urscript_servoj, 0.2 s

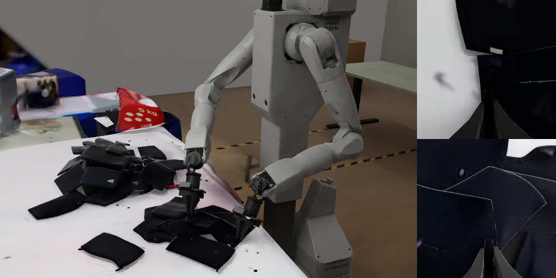R joints -49 -3 90 58 -64 -31 -6, 563 272 59, 29 52 -80, 82 -57 -7, 9. L joints -21 16 9 -96 47 35 -31, 424 449 18, 51 28 -81, 55 -83 6, 10. Torso joints -205. Base. Camera 1032 1757 935, -33 -88 -34, -94 35 0
servoj([-0.8555, -0.0468, 1.5766, 1.0121, -1.1210, -0.5409, -0.1126]) # right
rq_move(229) # right
servoj([-0.3596, 0.2794, 0.1532, -1.6838, 0.8195, 0.6125, -0.5456]) # left
rq_move(228) # left
set_torso([-0.205])
set_base([0.000, 0.000, 0.0000])

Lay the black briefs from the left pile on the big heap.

servoj([-0.8570, -0.0656, 1.5675, 1.0569, -1.1327, -0.5752, -0.1386]) # right
rq_move(255) # right
servoj([-0.3674, 0.2751, 0.1625, -1.7230, 0.8330, 0.6582, -0.5829]) # left
rq_move(255) # left
set_base([0.000, 0.000, -0.0002])
